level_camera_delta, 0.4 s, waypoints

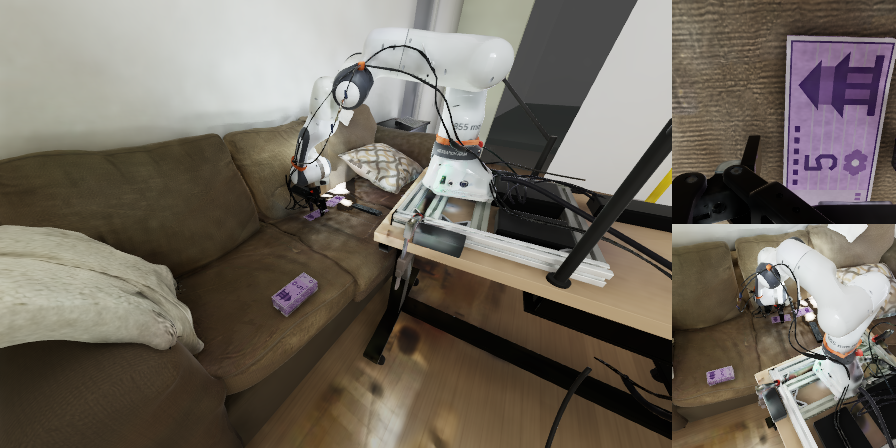R -102 632 1050, 10 99 0, -68 7 73, 88. Camera 779, 0 56 83, 100 0 0

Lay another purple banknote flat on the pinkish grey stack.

R498499499500499500501
